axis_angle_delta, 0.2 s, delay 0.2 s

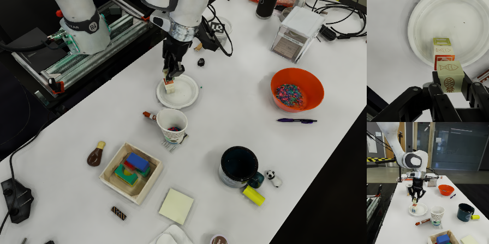R 378 48 103, -14 -25 -96, 88 -47 0, 30. Camera 783 -306 764, -32 34 -88, 73 68 -1

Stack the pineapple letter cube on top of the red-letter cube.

position: -0.2 0.0 -0.8; rotation: -0.53 0.83 -0.16 0.1; gripper: 0.0
